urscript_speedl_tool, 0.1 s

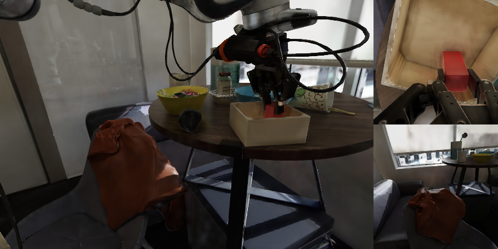R 203 152 474, 22 97 9, -40 0 92, 35. Camera 209, -2 36 93, 100 5 0

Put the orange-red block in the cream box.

speedl(in_tool([-0.002, 0.003, 0.000, 0.00, 0.05, -0.02]), a=5)
rq_move(135)
